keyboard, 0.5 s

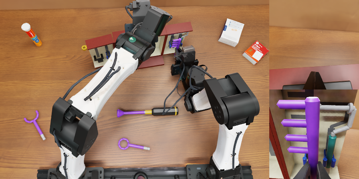R 174 829 449, -22 16 96, 97 -2 23, 10. L 15 667 461, -7 62 78, 100 0 9, 0. Camera 919, 0 95 32, 100 0 0

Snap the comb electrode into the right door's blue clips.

R> d1 x10
